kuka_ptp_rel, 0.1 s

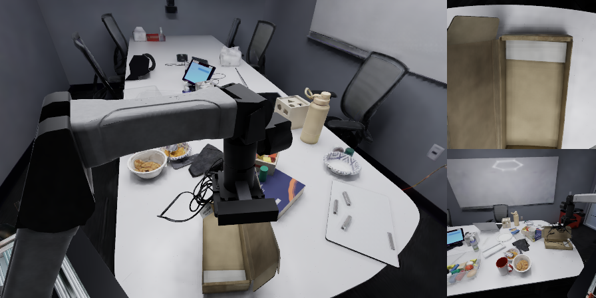R joints -20 120 116 -86 4 114, 405 -115 241, -1 -6 -100, -72 69 -4, 43. Camera 126 -307 632, 62 51 -59, 66 -75 4

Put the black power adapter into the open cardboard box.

PTP_REL {A1 0.10, A2 0.04, A3 0.06, A4 -0.08, A5 -0.07, A6 -0.05}
GRIP(0.0)
